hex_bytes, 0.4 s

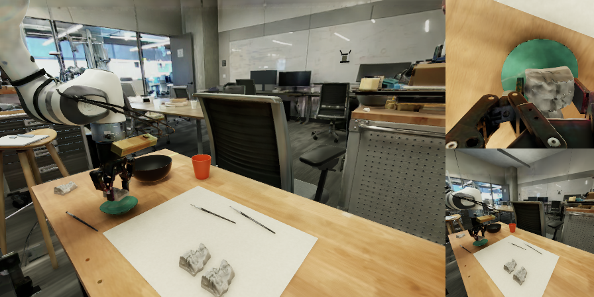R -320 327 587, -2 100 -3, -38 -4 -92, 50. Camera 387, -1 31 95, 100 2 0

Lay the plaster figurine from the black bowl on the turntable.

8077FD7FC8148007F9E37
